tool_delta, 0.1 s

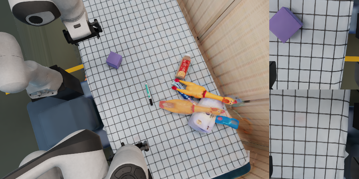R -17 638 -133, -2 100 -2, -93 -3 -37, 85. L -201 634 325, -1 100 -3, -93 -2 -38, 85. Camera 936, 1 99 16, 100 -1 0

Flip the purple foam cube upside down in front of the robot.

R500496500500500506500 L501492513500500506500
